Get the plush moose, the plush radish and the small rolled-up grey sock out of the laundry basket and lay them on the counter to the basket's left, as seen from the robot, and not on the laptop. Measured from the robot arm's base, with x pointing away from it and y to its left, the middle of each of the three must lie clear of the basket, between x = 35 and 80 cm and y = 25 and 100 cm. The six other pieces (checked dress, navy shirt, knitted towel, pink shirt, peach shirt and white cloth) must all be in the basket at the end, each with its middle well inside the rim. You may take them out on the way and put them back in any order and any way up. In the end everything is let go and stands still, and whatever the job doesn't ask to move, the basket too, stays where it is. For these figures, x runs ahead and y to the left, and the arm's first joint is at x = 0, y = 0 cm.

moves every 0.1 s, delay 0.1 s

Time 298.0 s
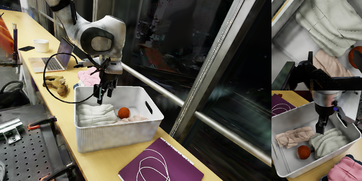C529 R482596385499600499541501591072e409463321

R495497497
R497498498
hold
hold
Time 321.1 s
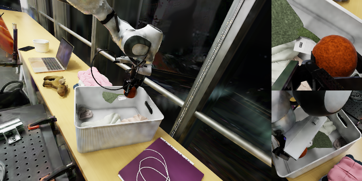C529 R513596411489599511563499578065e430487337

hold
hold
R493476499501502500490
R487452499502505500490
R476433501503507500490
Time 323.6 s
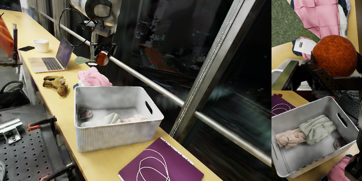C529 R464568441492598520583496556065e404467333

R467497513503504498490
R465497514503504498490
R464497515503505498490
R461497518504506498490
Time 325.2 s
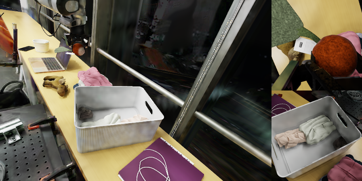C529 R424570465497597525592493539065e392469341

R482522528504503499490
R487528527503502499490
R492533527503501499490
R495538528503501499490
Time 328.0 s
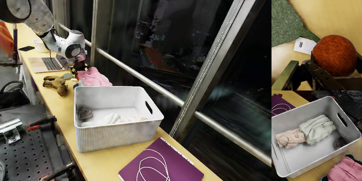C529 R421628488500597525592491537065e395513369

R498502508504501502490
R499502508504501502490
R499502507504501502490
R499502506504501502490
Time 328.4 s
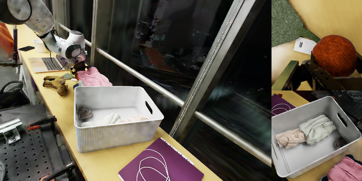C529 R421628488500597525592491537065e395513369

R499502506504501502490
R499502505503500501490
R499501504
R499501502
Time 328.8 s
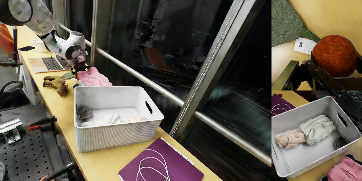C529 R421628489498596527593491535065e395514369

R499501502
hold
hold
hold
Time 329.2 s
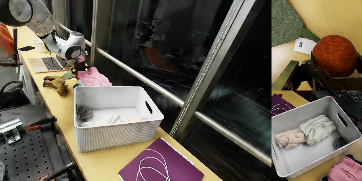C529 R421628490498596528593491536065e395514369

hold
R500500499500500500520
R500499499500500500520
R500498499500500500520
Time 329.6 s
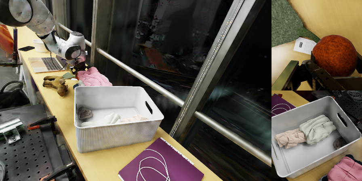C529 R420628490498596529593491536072e395514369

R500497498499500500512
R500488496
R500480493
R501462488
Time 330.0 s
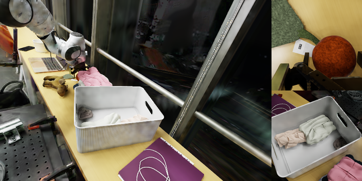C529 R420628490499596529593490536084e395513369

R501446482
R500428479499497501500
R499416474498493502500
R499435472497494502500
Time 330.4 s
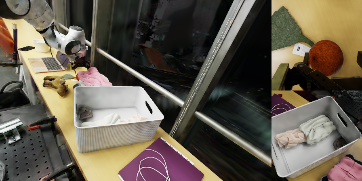C529 R421614493499594533592488538084e395506367

R497434470496491503500
R496434471496489503500
R500430464497486504500
R505426456498484505500
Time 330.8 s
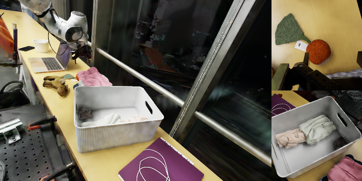C529 R422595491494594534588488546084e397494361

R512440445498485505500
R516457437498486504500
R516472432497487503500
R507485442496490503500
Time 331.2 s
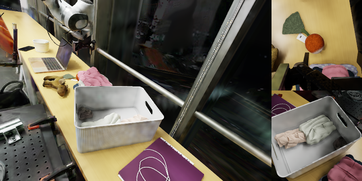C529 R429579482487592536581489557084e401483352

R506492442496491503500
R507494441497491503500
R511495437497491503500
R508494445497493502500
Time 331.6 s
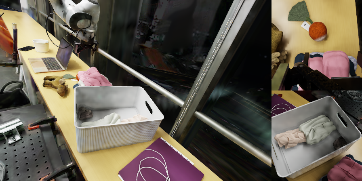C529 R434579472482592535576490564084e404477346

R509492444498493502500
R508492442498492502500
R510492438498491503500
R507492445498493503500
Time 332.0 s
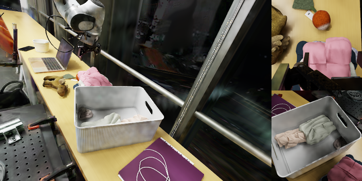C529 R440579461479591535572490569084e406473340

R508492444498493503500
R508492443498492503500
R509492439498491503500
R505492448498493503500
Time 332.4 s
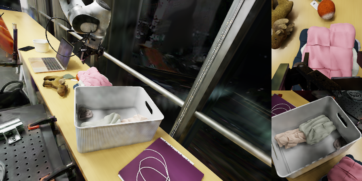C529 R447579450476591535567490573084e408470335

R505491447498492503500
R505491445498492503500
R508492441499491504500
R504492449498493504500
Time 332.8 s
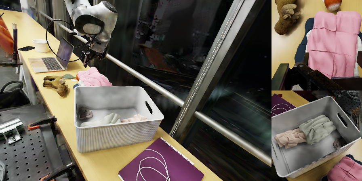C529 R452579440473590534562490578084e409467330

R506492447499493504500
R506492446499492503500
R508492442499491503500
R505492450498493503500
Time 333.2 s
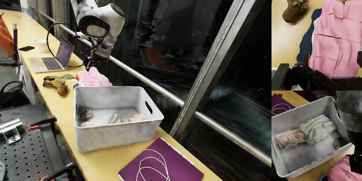C529 R458579429469589533557489582084e411466326

R506491449499493504500
R506491447499492504500
R508491443499491504500
R504491451499493503500
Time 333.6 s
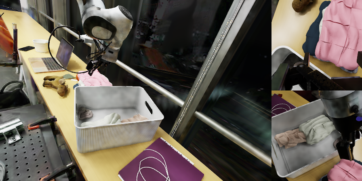C529 R464579419466588532551489586084e412465322

R505493450499493503500
R505494448499492504500
R507496444499491504500
R504495451498493504500
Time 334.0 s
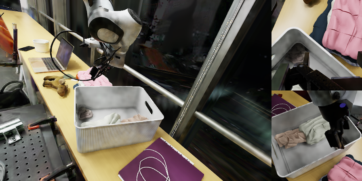C529 R470580408462587531545488589084e414465319

R504503452499492504500
R503511454499490504500
R505518452499488504500
R503517459498490504500
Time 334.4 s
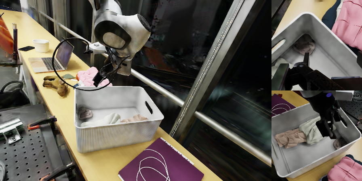C529 R474582398459586530538486591084e417465317

R501523466497491504500
R498525473497491504500
R497525478497491504500
R498523480497492503500
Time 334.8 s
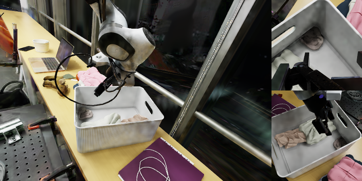C529 R475590393455585528531485594084e421468318

R499519481497493503500
R499510483497495502500
R499507485497495502500
R498505486497496502500
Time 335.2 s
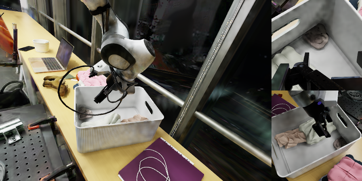C529 R476596391453584527527485595084e425471320

R498505486497496502500
R497506486497496502500
R497507486497496502500
R497507486497497502500
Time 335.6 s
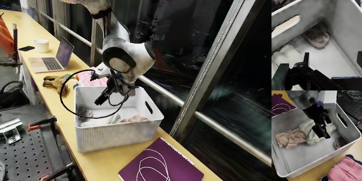C529 R476599391452584526525485596084e426473320

R497505486497497502500
R498502486496498501500
R498499487496498501500
R498497487496498501500
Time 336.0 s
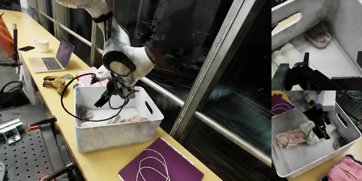C529 R476601391451584525524485596084e427474321

R497497487497498501500
R497497487497498501500
R496496488497499502500
R496496490497500502500
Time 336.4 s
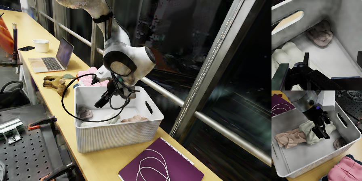C529 R476601389451584524522486596084e428474321

R496495494
R497495497
R498495500
R498496500
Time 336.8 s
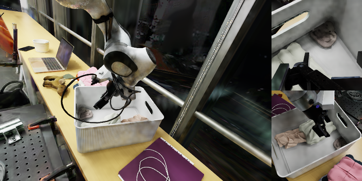C529 R475601388450584522522488597084e428474321

R499497500
hold
hold
R498502500
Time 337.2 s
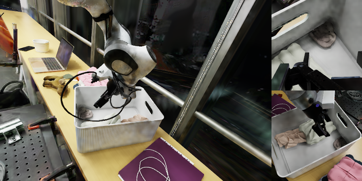C529 R476600388450584522523488597084e427473320

R498502500
R498502500
hold
hold
hold
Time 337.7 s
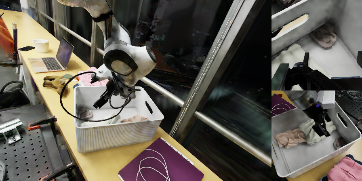C529 R475600387450583522523488597084e427473320

hold
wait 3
R495510502502498499478
R489519505503497498478
R482531508504495497482
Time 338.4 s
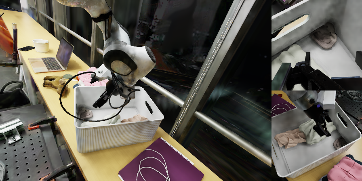C529 R474601387450584522522489597069e427474321

R477539511506494497492
R475543513507494498500
R476546514507494499500
R478546514507494499500
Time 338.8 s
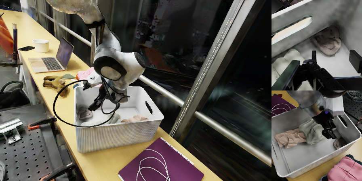C529 R466611389451585521516485598062e427475323

R481542514507495499500
R489530511506497499500
R491526511505498499500
R493522511504499500500
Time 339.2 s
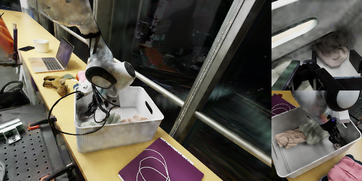C529 R461621391451584521512483598062e429478326

R494519510504499500500
R494519510504500500500
R495519510504500500500
R495518510503500500500
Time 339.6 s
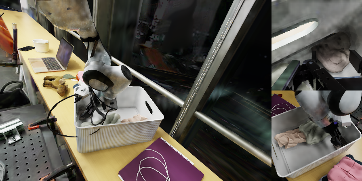C529 R458625392451584522512482598062e430480327

R497515509503500500500
R498514509503500500500
R498513509504500500500
R497514509504500500500
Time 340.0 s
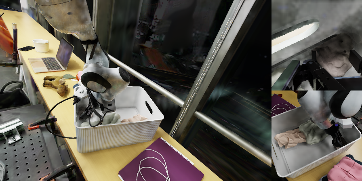C529 R457627393451584522512482598062e431481329

R497515509503500500500
R497513508503500500500
R499511508503500500500
R500509507503500500500
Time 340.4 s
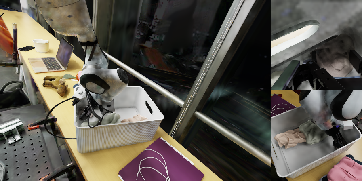C529 R456629394451585522512482598062e431482329

R500509506503500500500
R500509506503500500500
R500509506503500500500
R500508505
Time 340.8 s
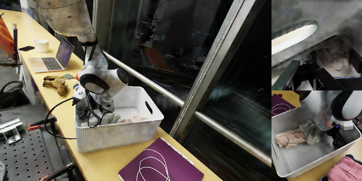C529 R456629395452584523512481597062e431482329

R500507504
R500505502
R500504501
R502501501
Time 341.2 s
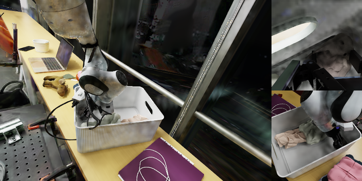C529 R455632395451584524512480597062e432483330

R500500500
hold
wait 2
R500500500500500500460
R500500500500500500460
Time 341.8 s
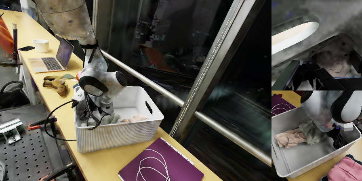C529 R455631395451584524512480597058e432484330

R500500500500500500460
R499501500500500500460
R499501500500500500460
R499501500500500500460
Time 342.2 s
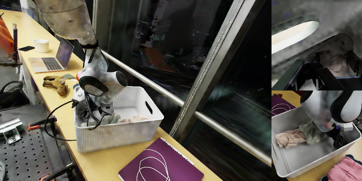C529 R455631395451584524512479597052e432484330

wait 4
R504493498
R508486496
R514473493
R521461491
R526440489498503498490
R527422488495505496490
